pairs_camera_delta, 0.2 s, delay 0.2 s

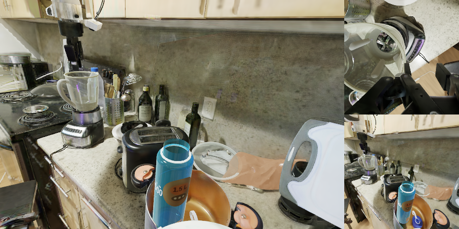R -387 -197 677, -11 86 50, 22 51 -83, 41. Camera 658, 9 -92 -39

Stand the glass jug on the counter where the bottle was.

position x=-18 y=-15 z=+14 rotation rx=-1.1 ry=+0.4 rz=+0.8 grip=-1
